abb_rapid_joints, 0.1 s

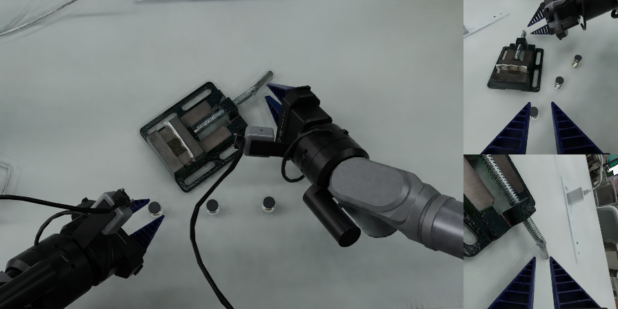R joints -60 -37 86 -71 23 24 -49, 558 -62 36, 73 44 -52, 63 -13 76, 22. L joints -16 70 -48 -118 39 13 79, 357 131 95, 53 -64 -56, -77 -64 0, 32. Camera 189 20 1012, 26 -1 -96, -5 -100 0
T_ROB_R: MoveAbsJ [-59.8,-37.5,85.9,-71.5,23.4,23.6,-49.3], vmax, fine, tool0;
T_ROB_R: g_MoveTo 22.0;
T_ROB_L: MoveAbsJ [-15.7,70.0,-47.6,-117.8,38.9,12.8,78.7], vmax, fine, tool0;
T_ROB_L: g_MoveTo 31.8;

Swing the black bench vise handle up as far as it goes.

T_ROB_R: MoveAbsJ [-60.3,-36.1,87.0,-70.9,23.5,26.6,-51.2], vmax, fine, tool0;
T_ROB_L: MoveAbsJ [-15.8,70.6,-48.0,-117.8,39.3,12.2,78.8], vmax, fine, tool0;
T_ROB_L: g_MoveTo 31.5;
